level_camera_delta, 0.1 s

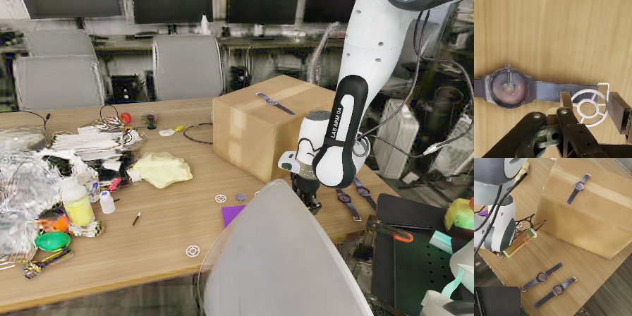R 226 659 685, 2 100 -1, 36 -2 -93, 36. Camera 700, 2 55 83, 100 -3 0

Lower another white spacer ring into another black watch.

R533487517500486502464
